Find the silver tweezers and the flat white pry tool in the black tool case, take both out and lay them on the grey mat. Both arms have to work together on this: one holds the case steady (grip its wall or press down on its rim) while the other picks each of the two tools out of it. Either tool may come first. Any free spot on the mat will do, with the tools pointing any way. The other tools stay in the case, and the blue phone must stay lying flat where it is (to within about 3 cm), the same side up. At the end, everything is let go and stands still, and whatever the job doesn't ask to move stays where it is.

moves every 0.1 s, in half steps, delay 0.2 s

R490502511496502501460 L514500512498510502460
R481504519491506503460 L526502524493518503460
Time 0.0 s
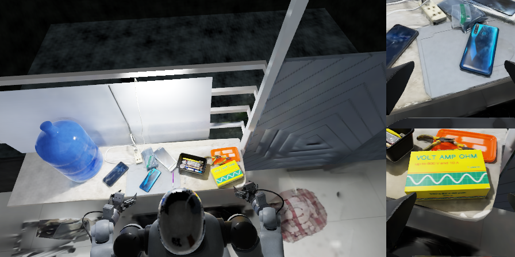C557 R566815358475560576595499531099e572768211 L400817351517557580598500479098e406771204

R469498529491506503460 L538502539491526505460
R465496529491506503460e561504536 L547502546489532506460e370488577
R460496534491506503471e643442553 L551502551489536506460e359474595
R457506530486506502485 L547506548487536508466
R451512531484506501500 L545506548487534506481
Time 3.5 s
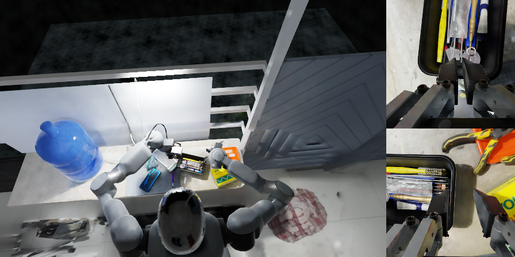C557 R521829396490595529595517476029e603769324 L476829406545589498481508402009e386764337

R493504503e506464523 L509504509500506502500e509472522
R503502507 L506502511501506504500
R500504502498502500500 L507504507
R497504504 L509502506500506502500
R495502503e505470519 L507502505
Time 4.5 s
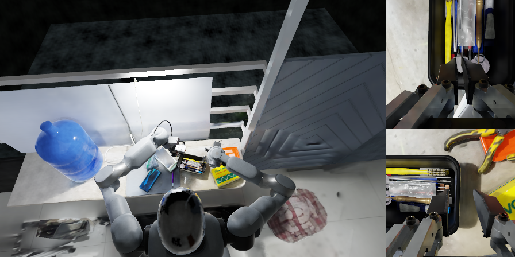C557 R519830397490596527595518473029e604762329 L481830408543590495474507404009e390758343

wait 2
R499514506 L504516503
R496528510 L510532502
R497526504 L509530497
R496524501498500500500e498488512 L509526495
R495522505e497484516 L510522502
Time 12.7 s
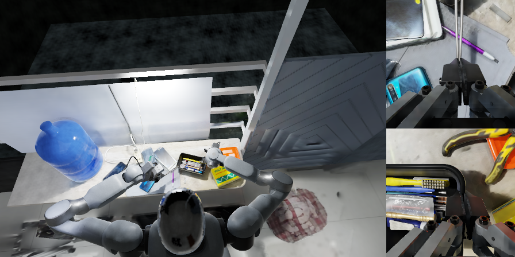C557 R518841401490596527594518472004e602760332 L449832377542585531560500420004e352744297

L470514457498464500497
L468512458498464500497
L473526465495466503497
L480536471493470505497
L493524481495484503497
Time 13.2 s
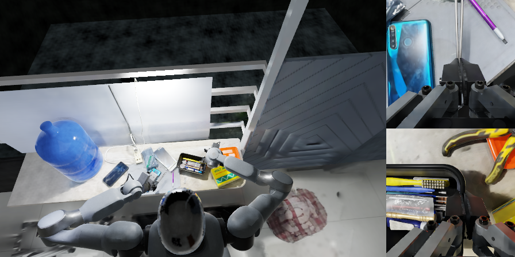C557 R518841401490596527594518472004e602760332 L438837367526587542585500448004e349743287

L498524489496494501497e503500519
L500528498496494501497e506502527
L496528501495494503497
L497522504495496503497
L495520503
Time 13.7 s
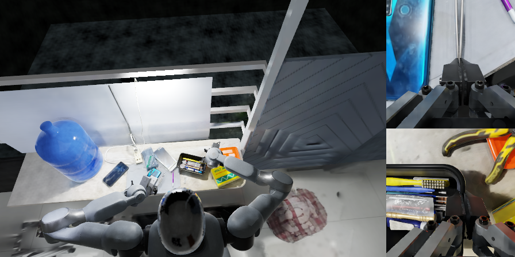C557 R518841401490596527594518472004e602760332 L437843363520589540590500456004e350744290

L496514501498498502497
L498514500
L500514500e503494517
L498516500e503492519
L497514504
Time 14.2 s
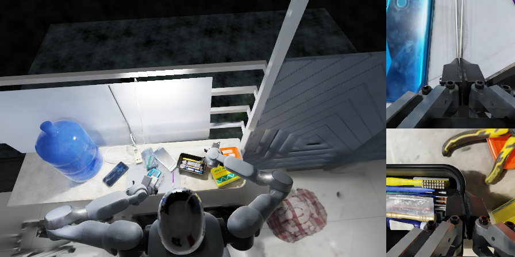C557 R518841401490596527594518472004e602760332 L437847363518590538591499458004e351746293

L499508504
L500504502500498500525
L502502502500498500525
L500502502500500500519
L500502502500500500505
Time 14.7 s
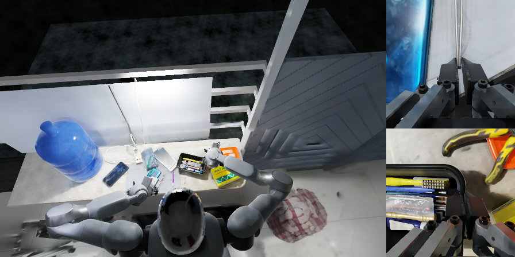C557 R518841401490596527594518472004e602760332 L436849363518591538591500458023e351745295

hold
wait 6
L508476503
L515454508498498502500
L544440527497498504524
L571442540493498503524
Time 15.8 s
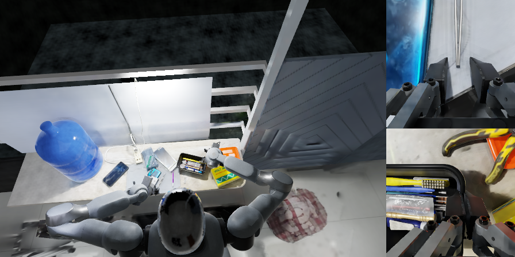C557 R518841401490596527594518472004e602760332 L437847364517591537591499459027e352745297

L574454544494498501516
L560468546495498503500e545494596
L555476539493498505500e550484595
L533482532
L533484532498496502500
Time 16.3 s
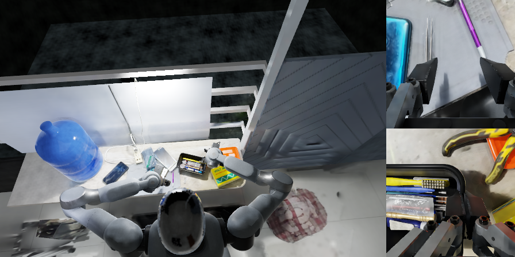C557 R518841401490596527594518472004e602760332 L453837371514594530592499462050e361747317

L548482532493494503500e551478573
L562472544493496503500e564468583
L531482533
L533490534497496504500
L549492534493496503500e561472560
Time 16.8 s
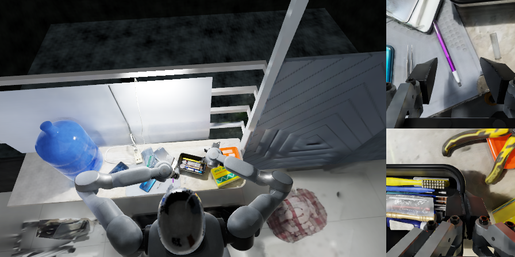C557 R518841401490596527594518472004e602760332 L466832379511596525594499465050e375742336

L564484545493496503500e574460567
L531490533495496503500
L533500532495496503500
L547506534491494505500
L559502538491496505500e580478545
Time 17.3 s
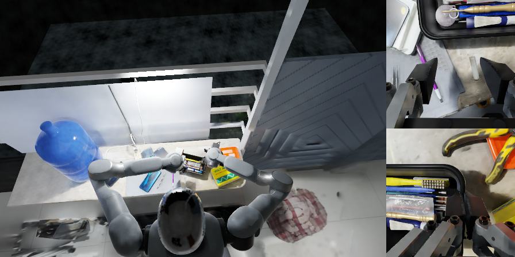C557 R518841401490596527594518472004e602760332 L477830385507598520595499468050e388738347

L529500533496496501500e548470528
L520512526498496502500
L521524518
L528524513496498501500
L517520511
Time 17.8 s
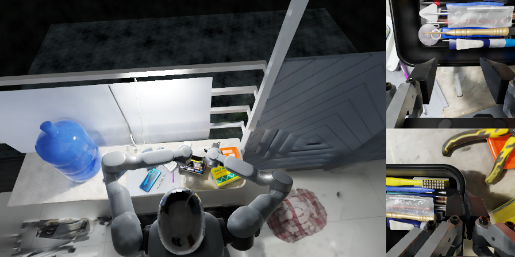C557 R518841401490596527594518472004e602760332 L487833391505599514596500471050e401735354

L509512508
L504514501
L504516499
L505516497
L504514501
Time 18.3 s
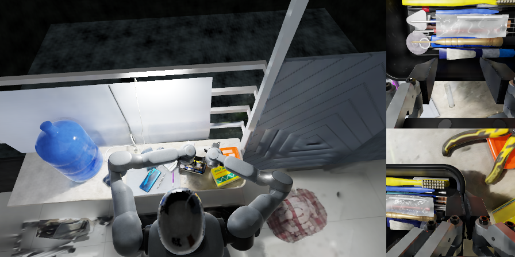C557 R518841401490596527594518472004e602760332 L491837393504599512596500472050e406738356

L504514501
L504514499
L504514499
L504508501
hold
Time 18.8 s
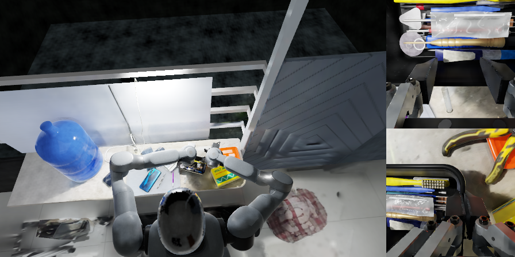C557 R518841401490596527594518472004e602760332 L491841392504599512596500472050e408740356

hold
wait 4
L500506498
L502512498
L500516498
L500512500
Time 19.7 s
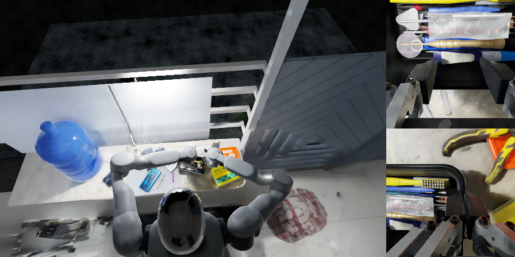C557 R518841401490596527594518472004e602760332 L492842392504599512596500471050e408741356

L500512500
L500512500
L498510500
L498504500
hold
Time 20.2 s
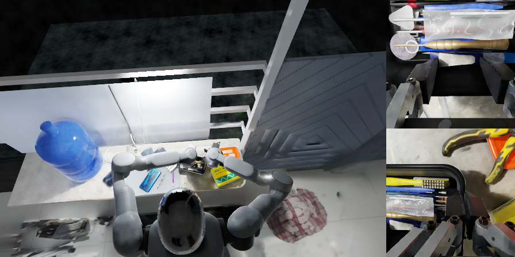C557 R518841401490596527594518472004e602760332 L492845392504599512596500471050e409742356

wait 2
L500502500500500502495
L500502500500500502495
L498502500500500500492
L496502501500498500492
L496502501500498500492
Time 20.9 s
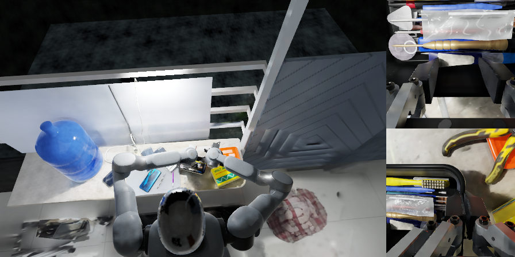C557 R518841401490596527594518472004e602760332 L493845392504599512596500471046e409743356

L494502501500500502492
L494502501500500502492
L494502501500500502492
L494502501500500502495
L494502501500500502495
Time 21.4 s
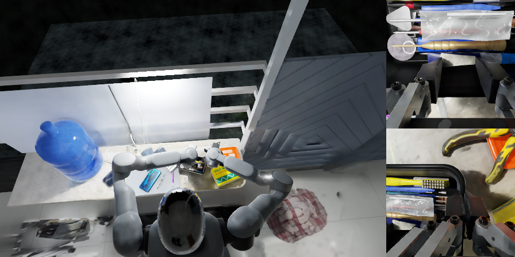C557 R518841401490596527594518472004e602760332 L493845392504599512596500471040e409743356

L494502501500498500506
L494502501
L494502501
L494502501
L494502501
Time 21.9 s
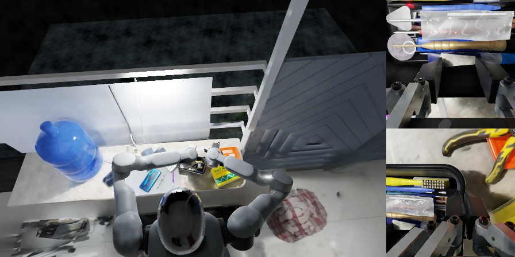C557 R518841401490596527594518472004e602760332 L492845392504599512596499472040e409742356

L496502501
L496502501
L496502501
L496502499
L496502499
L496502499
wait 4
L496492499
L496480501
L495458503
L501438504
L501434508
L501438506
L504460503
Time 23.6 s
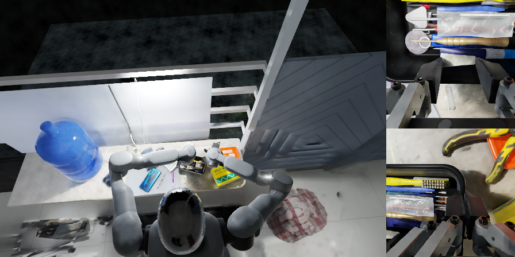C557 R518841401490596527594518472004e602760332 L489836393503599512596500473040e406738356

L510480502
L509494497
L508494499
L508494499
L508494499
L508494499
L506494499
L504496499
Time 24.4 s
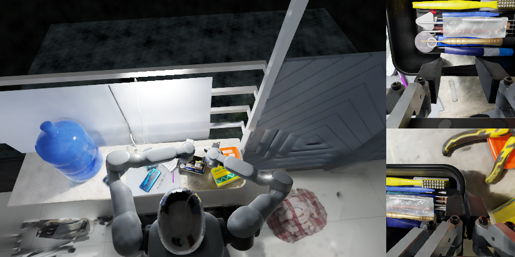C557 R518841401490596527594518472004e602760332 L489832394503599512596500473040e405735356

hold
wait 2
L480500487500512500500
L460500473500522500500
L441502464500526502500
L442502456500530502500
